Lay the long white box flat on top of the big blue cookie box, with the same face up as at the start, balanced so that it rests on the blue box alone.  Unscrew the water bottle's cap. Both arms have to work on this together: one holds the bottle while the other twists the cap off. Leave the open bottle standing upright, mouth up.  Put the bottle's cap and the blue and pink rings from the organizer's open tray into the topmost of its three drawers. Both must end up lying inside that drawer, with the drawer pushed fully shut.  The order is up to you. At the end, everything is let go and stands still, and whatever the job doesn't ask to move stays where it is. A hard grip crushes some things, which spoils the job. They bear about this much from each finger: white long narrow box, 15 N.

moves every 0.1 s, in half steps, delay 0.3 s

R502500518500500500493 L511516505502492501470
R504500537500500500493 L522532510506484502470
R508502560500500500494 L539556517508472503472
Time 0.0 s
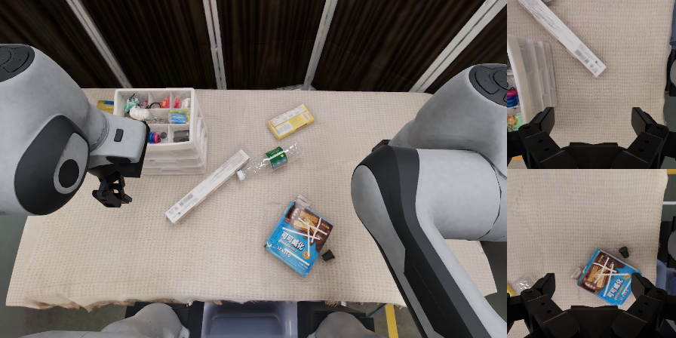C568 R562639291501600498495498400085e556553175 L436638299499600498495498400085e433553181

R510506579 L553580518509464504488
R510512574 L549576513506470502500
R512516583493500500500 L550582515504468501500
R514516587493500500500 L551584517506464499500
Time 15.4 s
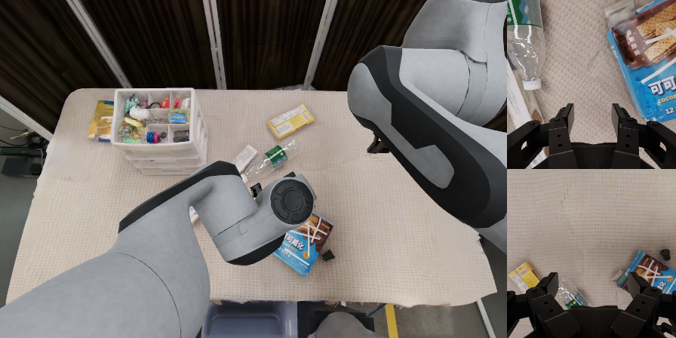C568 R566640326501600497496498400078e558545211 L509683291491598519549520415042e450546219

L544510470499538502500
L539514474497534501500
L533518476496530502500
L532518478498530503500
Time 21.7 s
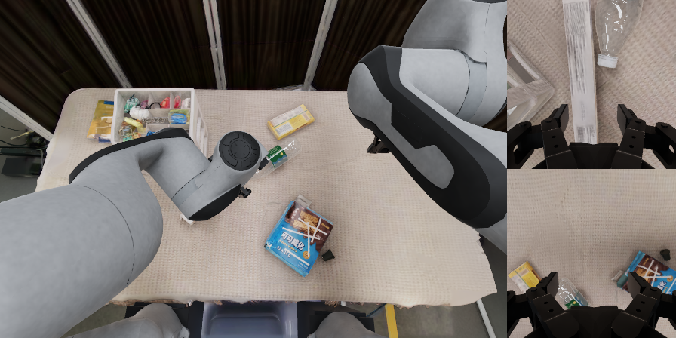C568 R566640326501600497496498400078e558545211 L481683313484597517570523433055e446546227

L484498516496488499500
L484500516496490499500
L486500514494490501500
L489500512494492501500
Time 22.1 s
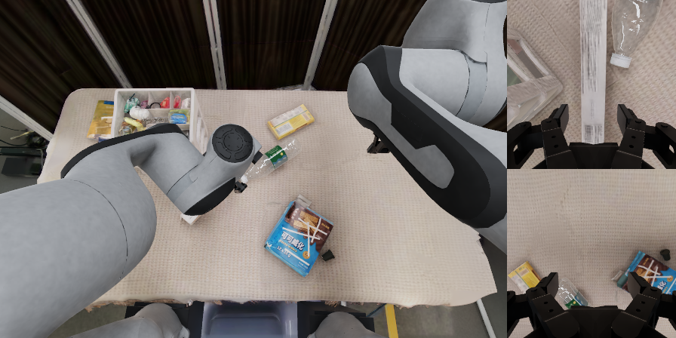C568 R566640326501600497496498400078e558545211 L478682316483597517574524437055e445546228

L493502510494494501500
L497502508496496499500
L497504508496496499500
L497504508496496499500
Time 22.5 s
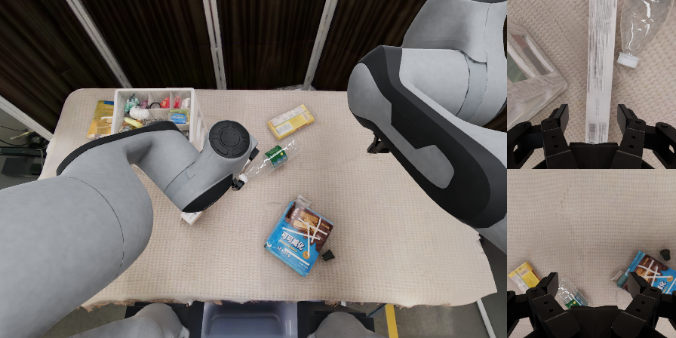C568 R566640326501600497496498400078e558545211 L476682317483597516575524439055e445546228

L497504508496496499500
L500504507
L502506504
L505508503
L507510500
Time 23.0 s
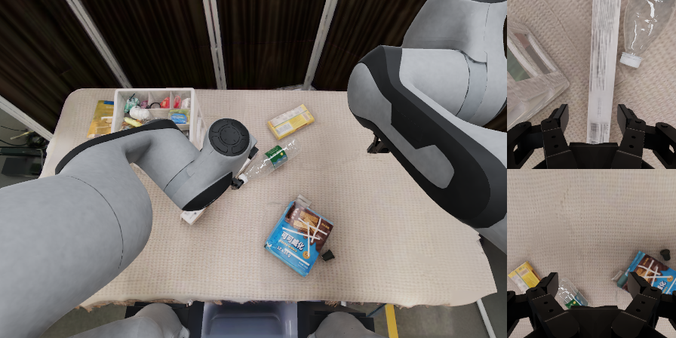C568 R566640326501600497496498400078e558545211 L475681317482597516576524440055e445546228

L507510500
L506508499
L502504501
hold
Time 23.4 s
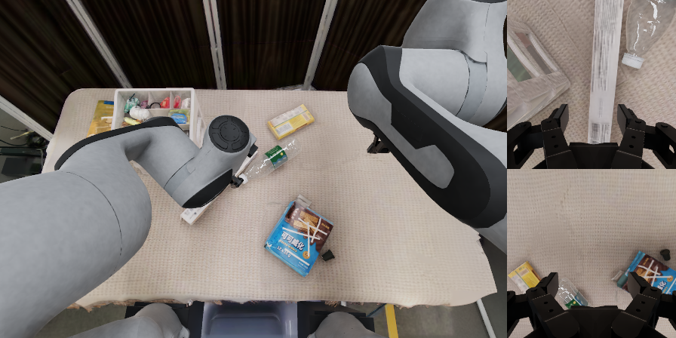C568 R566640326501600497496498400078e558545211 L475682318482597515577523440055e444547229

hold
L497496501
L498496499
hold
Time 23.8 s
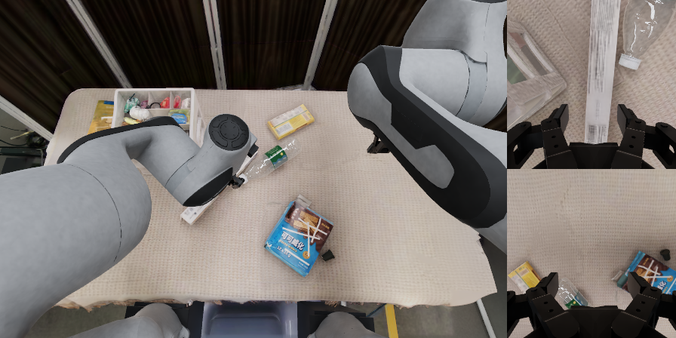C568 R566640326501600497496498400078e558545211 L476683318483598513577522440055e444547231

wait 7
L498518499502504501500
L498540499502506501500
L498564499500506500500
L505582496496506495500
L509586497492504490500
L511582498492500487500
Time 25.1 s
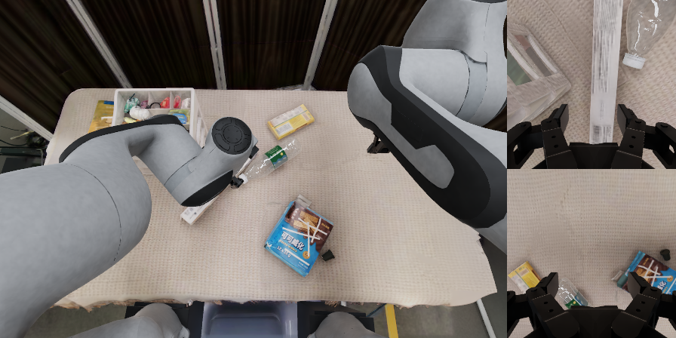C568 R566640326501600497496498400078e558545211 L475683318480596517574526438055e443547232

L511572502492498487500
L513558506495498489500
L516546508496498492500
L519538508496498492500
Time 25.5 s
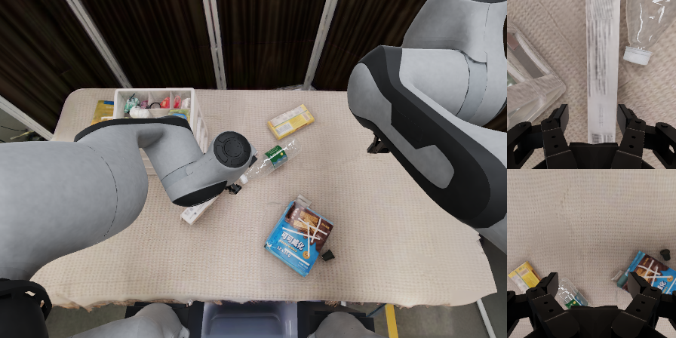C568 R566640326501600497496498400078e558545211 L473692317479596517572527436055e440549241

L520536506497498493500
L517534507497498493500
L514538504497498493500
L512540503496498492500
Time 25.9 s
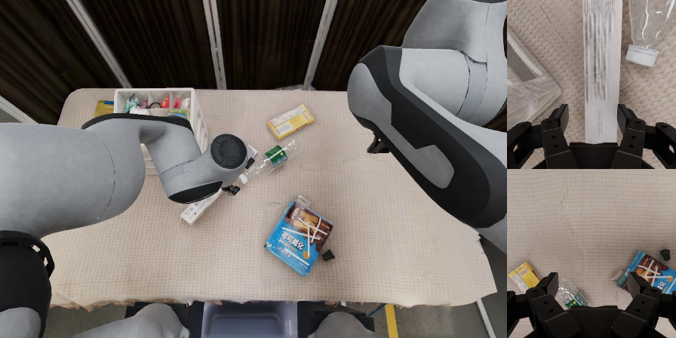C568 R566640326501600497496498400078e558545211 L472697318480597516572525436055e437551248

L512540503496496492500
L512536503496496492500
L513530502494496494500
L513526502494498494500
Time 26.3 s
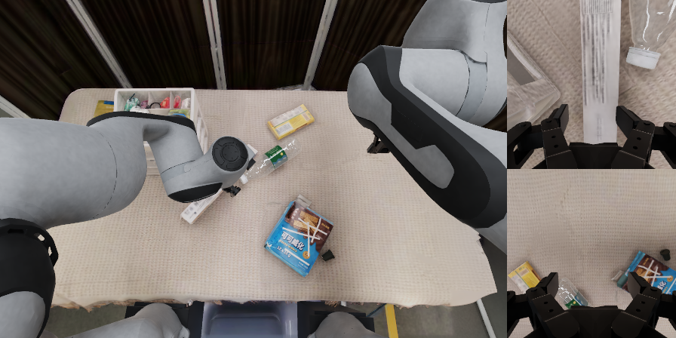C568 R566640326501600497496498400078e558545211 L473699319480597517572526435055e437552250

L513522502494498494500
L513522502494498494500
L513520502496498495500
L512516501496498495500
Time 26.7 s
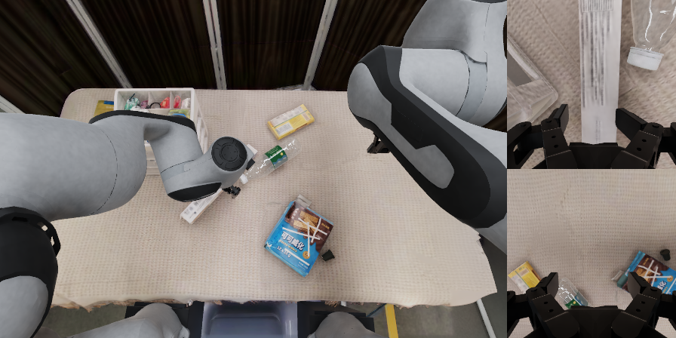C568 R566640326501600497496498400078e558545211 L473700319481597517572525436055e436553252

L509510501
L504502501
L502496501
L497492501
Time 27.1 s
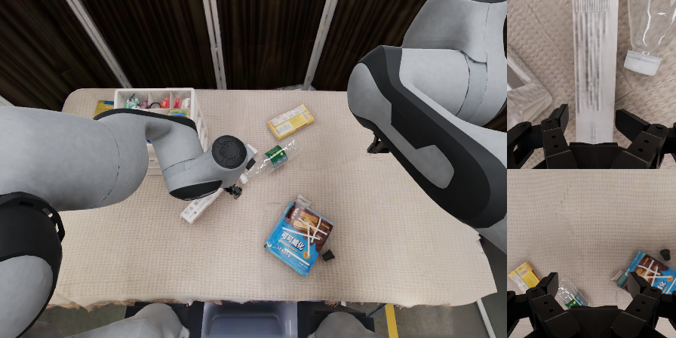C568 R566640326501600497496498400078e558545211 L474703319483597514573522436055e435554255

L497490501
L496492499
L496492499
L496492499
L496492499
L496492499
L497492498
L497494498
L496496495
L497498493
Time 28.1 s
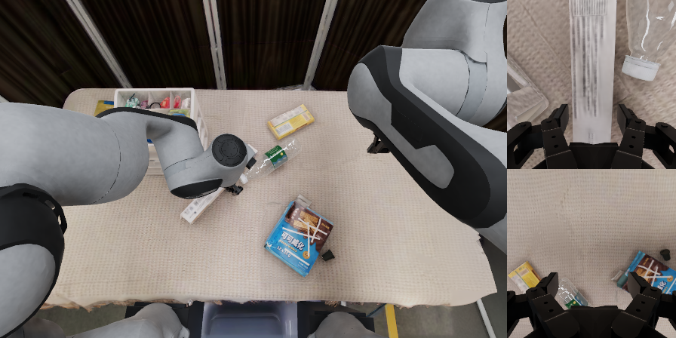C568 R566640326501600497496498400078e558545211 L475703319484598514574521436055e435555256

L496500492
L497502493
L499502494
hold
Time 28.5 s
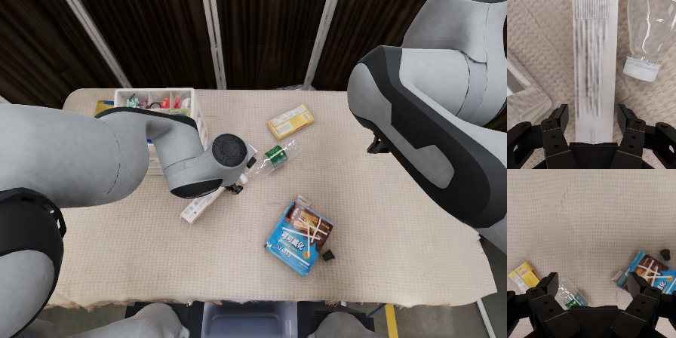C568 R566640326501600497496498400078e558545211 L475703320483598515574522436055e435555255

hold
hold
hold
L500500500500500500487
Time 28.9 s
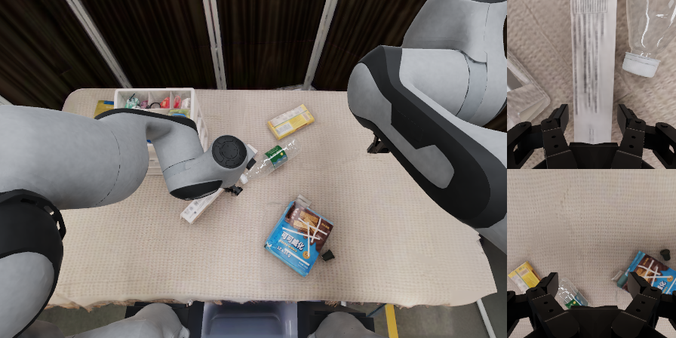C568 R566640326501600497496498400078e558545211 L474703319483598514574522436055e435555255

L500500500500500500487
L500500500500500500489
L500500500
L500500500
hold
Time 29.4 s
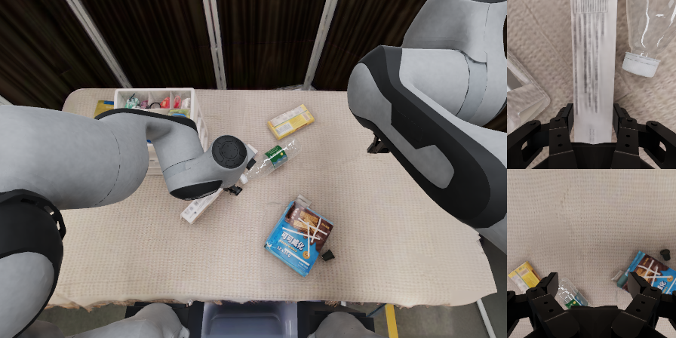C568 R566640326501600497496498400078e558545211 L474703319483598514574522436042e435555255

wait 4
L499504502
L498510503
L498516503
L497522505
L498522503
L499522502
L502520501
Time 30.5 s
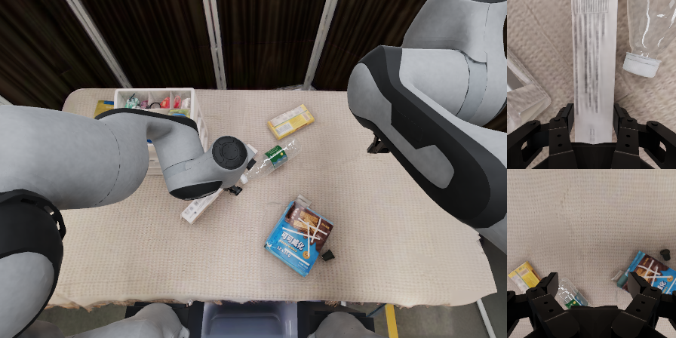C568 R566640326501600497496498400078e558545211 L474703319483597515574523436042e435555255

L502520501
L504520501
L506516502
L508510506
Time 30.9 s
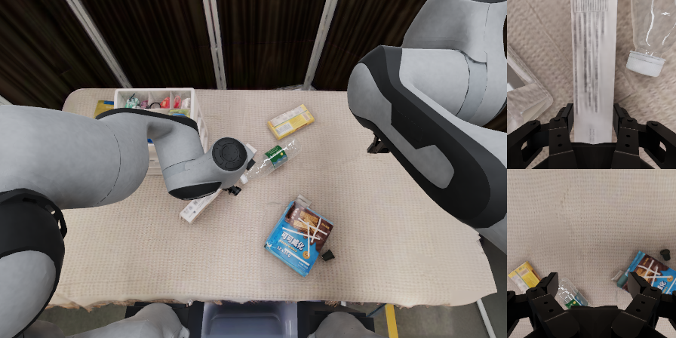C568 R566640326501600497496498400078e558545211 L473703319482597516573524436042e436555255

L509506508
L508502506
L508502506
L508502506
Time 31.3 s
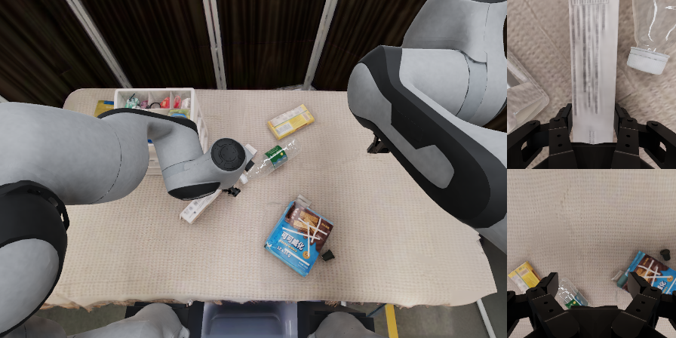C568 R566640326501600497496498400078e558545211 L473705319482597514574523436042e435556257

L508498506
L505492503
L503484502
L502476501
L502468501
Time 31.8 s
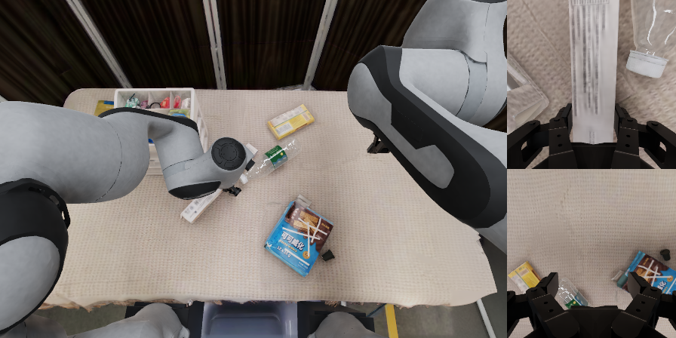C568 R566640326501600497496498400078e558545211 L473705319483597514574523436042e435556257

L500462500
L496462499
L488464499
L482468498
